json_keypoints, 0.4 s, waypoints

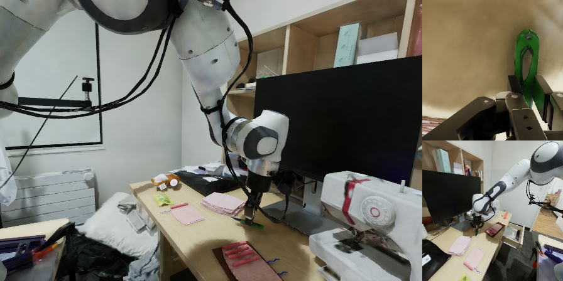R 636 -28 32, -6 15 -99, -84 -54 -3, 16. Camera 206 -477 374, 52 84 -15, 85 -52 3
{"arm": {"points": [643.6, -46.3, 150.3, 651.2, -18.6, 32.3, 620.5, -38.3, 31.4]}}

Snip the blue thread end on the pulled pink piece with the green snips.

{"arm": {"points": [646.9, -47.2, 136.8, 644.7, -26.1, 18.2, 627.5, -37.1, 18.3]}}
